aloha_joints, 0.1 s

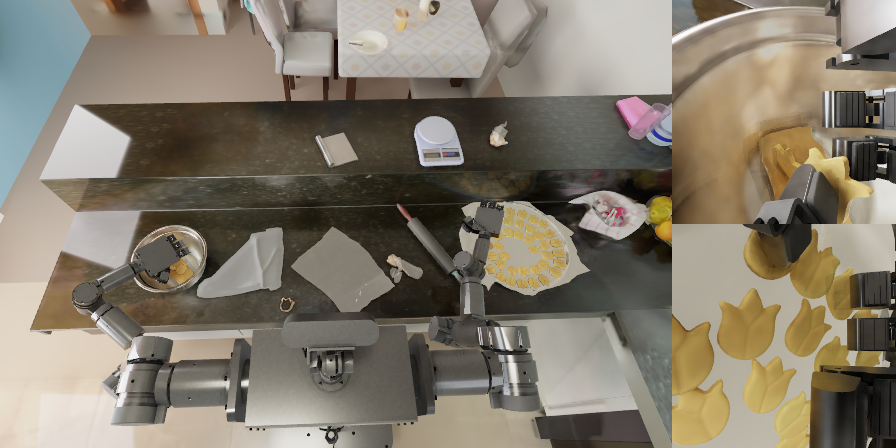R joints -75 95 -74 70 36 16 119, 609 -626 27, 24 -16 -96, -57 78 -27, 38, tips -59 -67 136, -68 -114 135, -44 -130 133, -6 -90 63. L joints -88 -58 -144 83 -95 -100 -71, 444 555 94, 10 37 -92, 92 -39 -6, 5, tips -57 97 113, -55 108 108, -28 123 114, -11 105 33. Camera -102 6 1257, 50 -3 -86, -4 -100 2
[-1.535, -1.008, -2.511, 1.454, -1.656, -1.750, -1.244, 0.04, -0.057, 0.097, 0.113, -0.055, 0.108, 0.108, -0.028, 0.123, 0.114, -0.011, 0.105, 0.033, -1.307, 1.659, -1.294, 1.227, 0.624, 0.272, 2.082, 0.31, -0.059, -0.067, 0.136, -0.068, -0.114, 0.135, -0.044, -0.130, 0.133, -0.006, -0.090, 0.063]

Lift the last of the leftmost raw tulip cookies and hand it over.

[-1.521, -1.023, -2.501, 1.421, -1.655, -1.738, -1.197, 0.03, -0.057, 0.096, 0.113, -0.055, 0.108, 0.108, -0.028, 0.123, 0.114, -0.011, 0.105, 0.032, -1.289, 1.679, -1.272, 1.222, 0.620, 0.269, 2.061, 0.34, -0.059, -0.067, 0.136, -0.068, -0.113, 0.134, -0.044, -0.131, 0.133, -0.006, -0.090, 0.063]
